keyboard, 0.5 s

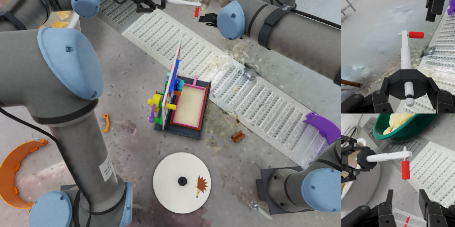R 146 581 573, -61 50 61, 75 61 25, 36. L -11 578 667, 89 44 11, -12 45 -88, 51. Camera 973, 3 94 34, 100 -3 0

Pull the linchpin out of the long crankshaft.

R> r2 w7 L> x41
